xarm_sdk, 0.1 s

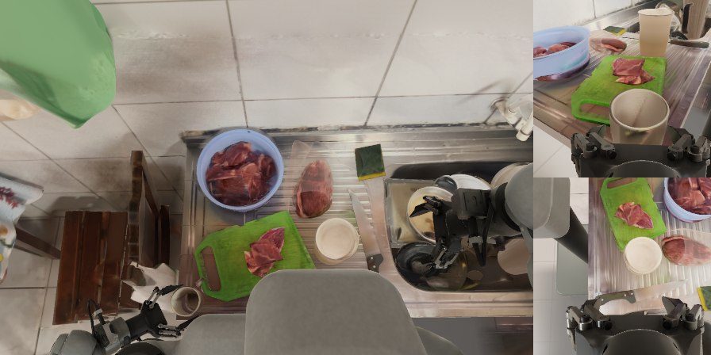R 232 -278 353, 1 26 -97, 100 -2 1, 89. L 139 217 52, 43 -75 -50, -87 -50 0, 88. Camera 61 17 1166, 35 0 -94, -1 -100 0
right.set_servo_cartesian([232.2, -278.3, 352.9, 179.6, -14.9, 89.0])
right.set_gripper_position(843)
left.set_servo_cartesian([138.7, 217.5, 52.0, 179.7, -60.0, -59.8])
left.set_gripper_position(839)

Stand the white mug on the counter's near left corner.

right.set_servo_cartesian([232.1, -278.1, 353.0, 179.7, -14.8, 88.9])
right.set_gripper_position(850)
left.set_servo_cartesian([138.3, 219.6, 50.3, 179.7, -59.8, -59.7])
left.set_gripper_position(849)
